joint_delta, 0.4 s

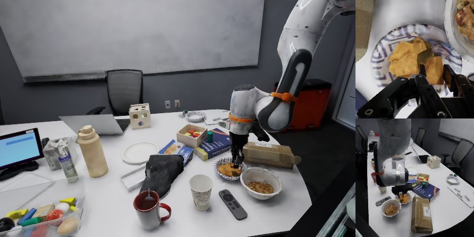R joints -35 31 29 -142 -59 166 -6, 432 35 77, 2 2 -100, -79 62 0, 31. Camera 13 590 615, 76 -49 -42, -57 -82 -7

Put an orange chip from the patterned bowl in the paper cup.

R495468506487512484493499
